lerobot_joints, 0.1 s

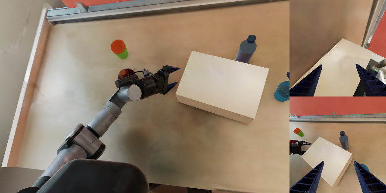R joints -12 -61 -42 -94 -88 87 -108, 430 -457 370, 73 36 -58, 30 -93 -21, 71. L joints -52 12 -36 -43 82 26 36, 553 -71 72, 54 -63 -56, 58 -20 79, 80. Camera 159 -167 993, 29 25 -92, 7 -97 -24
{"right_j1.pos": -11.8, "right_j2.pos": -60.7, "right_j3.pos": -41.8, "right_j4.pos": -93.8, "right_j5.pos": -87.9, "right_j6.pos": 86.6, "right_j7.pos": -107.8, "right_grip.pos": 68, "left_j1.pos": -51.7, "left_j2.pos": 12.4, "left_j3.pos": -36.2, "left_j4.pos": -43.3, "left_j5.pos": 82.2, "left_j6.pos": 25.6, "left_j7.pos": 36.2, "left_grip.pos": 78}

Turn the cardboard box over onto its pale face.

{"right_j1.pos": -11.8, "right_j2.pos": -60.7, "right_j3.pos": -41.8, "right_j4.pos": -93.8, "right_j5.pos": -87.9, "right_j6.pos": 86.6, "right_j7.pos": -107.8, "right_grip.pos": 68, "left_j1.pos": -51.8, "left_j2.pos": 12.1, "left_j3.pos": -36.4, "left_j4.pos": -42.7, "left_j5.pos": 82.8, "left_j6.pos": 25.2, "left_j7.pos": 36.3, "left_grip.pos": 78}
